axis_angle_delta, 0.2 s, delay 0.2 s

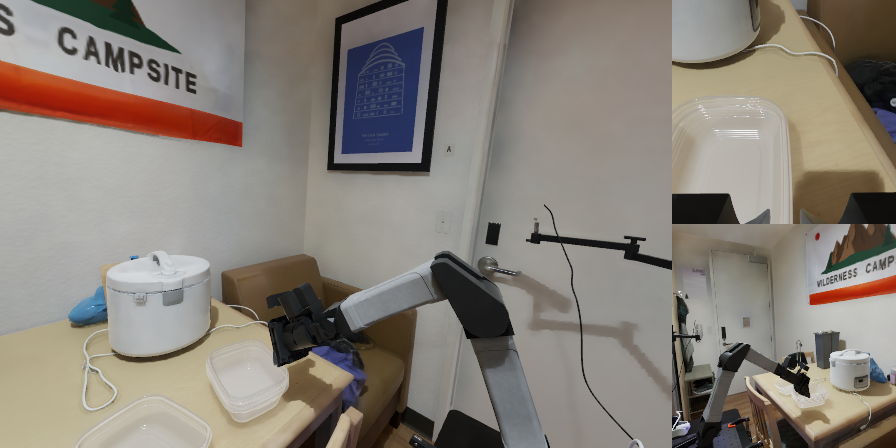R 523 49 85, 80 -20 -57, -24 -97 1, 25. Camera 82 480 520, 57 -81 -14, -81 -58 7

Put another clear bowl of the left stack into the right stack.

position: 0.0 1.0 5.3; rotation: -0.02 0.25 0.97 1.8; gripper: 2.2
